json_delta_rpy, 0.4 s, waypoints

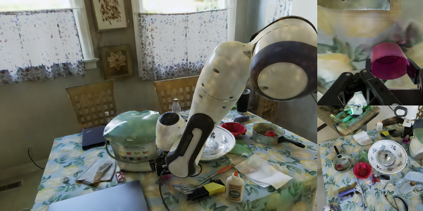R 647 28 29, 31 -21 -93, 58 82 0, 57. Camera 160 554 629, 64 -68 -37, -75 -66 -7

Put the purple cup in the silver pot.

{"arm": {"position": {"x": -2.8, "y": 1.0, "z": 1.0}, "rotation": {"roll": 0.0, "pitch": 0.6, "yaw": 0.0}, "grip": 0.19}}
